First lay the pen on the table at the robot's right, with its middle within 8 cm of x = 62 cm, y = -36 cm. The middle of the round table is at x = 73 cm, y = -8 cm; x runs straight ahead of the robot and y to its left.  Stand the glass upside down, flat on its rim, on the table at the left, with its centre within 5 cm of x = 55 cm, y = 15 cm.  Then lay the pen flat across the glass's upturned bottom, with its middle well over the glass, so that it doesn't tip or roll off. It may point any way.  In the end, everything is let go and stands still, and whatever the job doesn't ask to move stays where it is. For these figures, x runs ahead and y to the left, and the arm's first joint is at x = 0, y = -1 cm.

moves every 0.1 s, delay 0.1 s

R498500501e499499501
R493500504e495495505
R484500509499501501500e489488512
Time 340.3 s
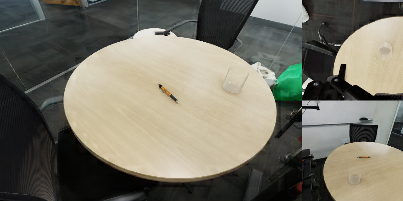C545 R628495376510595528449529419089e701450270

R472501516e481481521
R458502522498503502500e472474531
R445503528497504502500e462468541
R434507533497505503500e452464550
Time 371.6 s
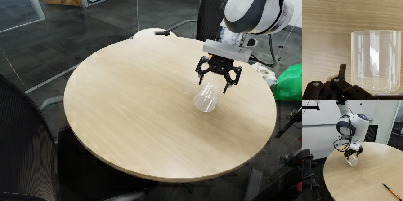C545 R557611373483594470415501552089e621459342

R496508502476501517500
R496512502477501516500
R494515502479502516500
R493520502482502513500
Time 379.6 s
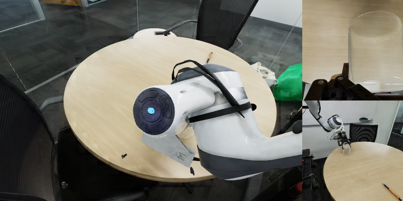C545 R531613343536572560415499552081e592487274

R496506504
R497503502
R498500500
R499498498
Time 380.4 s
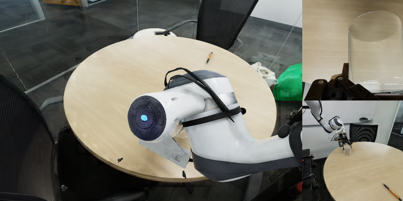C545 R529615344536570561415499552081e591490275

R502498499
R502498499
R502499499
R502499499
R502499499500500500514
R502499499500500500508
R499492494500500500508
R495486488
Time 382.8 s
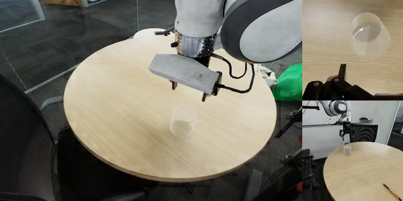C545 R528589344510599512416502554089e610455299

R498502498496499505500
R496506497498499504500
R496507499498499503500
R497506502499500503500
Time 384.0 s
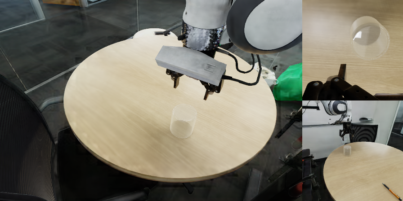C545 R529590343505600508415500553089e611453301

R498500501
R498499501
R498499501
hold
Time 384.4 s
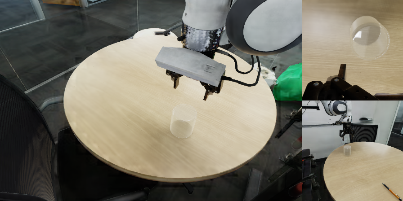C545 R528590343505599509415500553089e611453301

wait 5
R501500502e500500502
R500501513500499499500e497502507
R501503530e494506515
R502506551499497498500e491510526
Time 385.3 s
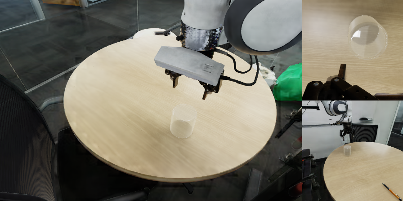C545 R528590345505599509415499553089e610454303

R506509571499497498500e488514538
R510512587498496498500e488519549
R516515599497495497500e490522559
R524518608497495497500e495526567
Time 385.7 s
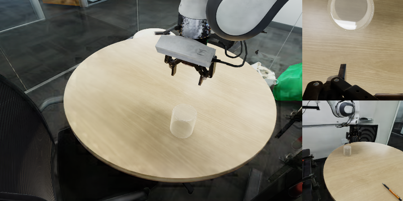C545 R530593369505599509414500551089e608458313

R532520614496495497500e501528573
R540521616496495498500e508531577
R548521616495495500500e517532579
R556520613495496501500e525533578
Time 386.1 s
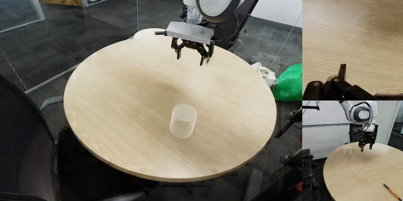C545 R542598405506600506412503548089e609466333

R562519608495496502500e533532574
R566517600496497503500e538532568
R566515590496497503500e541530561
R562513577497498503500e541528552
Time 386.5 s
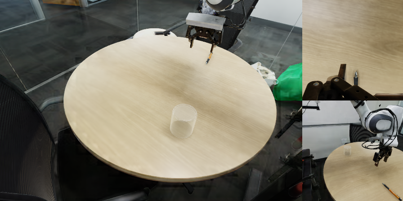C545 R563604437504600502411502547089e617474353

R555510563497498503500e538524542
R543507548498498503500e532520532
R527504531498498502500e522514521
R511501516e513509512
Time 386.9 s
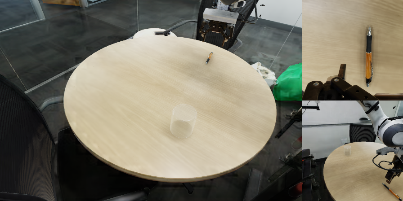C545 R579607455500600500411500546089e626479364

R500499506
R495498501
R497497500
R500498501
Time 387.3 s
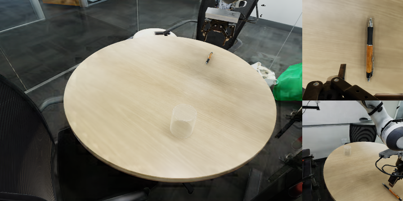C545 R579607456499600500411499546089e628481366

R502498501
R502498501
R502499501
hold
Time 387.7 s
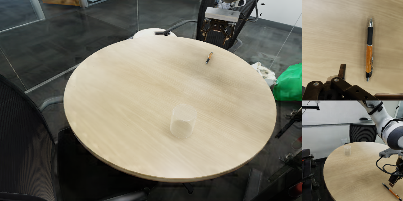C545 R579607456500600500410501544089e628481366

hold
hold
hold
hold
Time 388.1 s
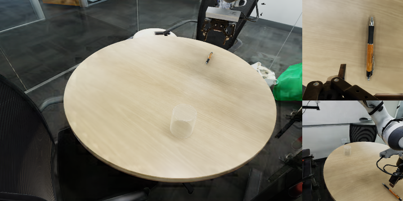C545 R580607457500600499410501544089e629481367

hold
hold
hold
R499509500501500500489
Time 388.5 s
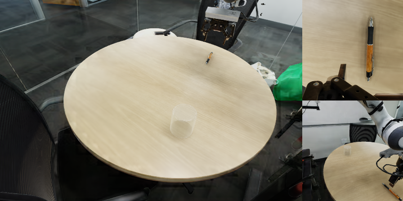C545 R579607456500600499411501545089e629481367

R499518500501500500489
R499527500501501500478
R497534502501501500487
R496537504502500501475
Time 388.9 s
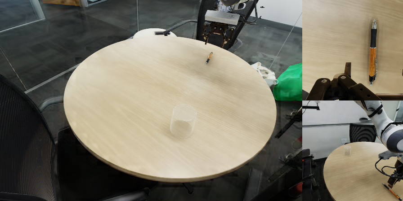C545 R580612455501600498411502546066e628484368

R495537505502500501486
R495534506503500501482
R495531506503500501491
R495525506503500501495
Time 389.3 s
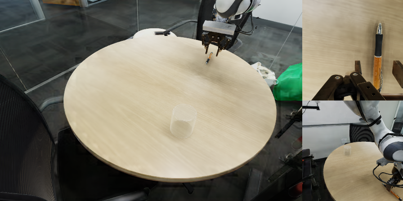C545 R580623455501600497411502546046e627491370

R496520506
R496512506503500501494
R496506506503500501494
R496502506503500501490
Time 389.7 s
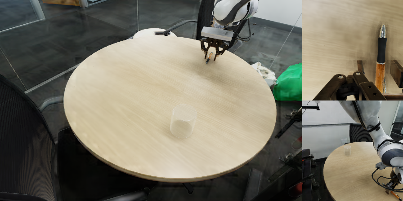C545 R580628455501600498411502546040e626494371

R496500505503499501495
R497500504502499501491
R498501503502499500495
R499501501501500500491
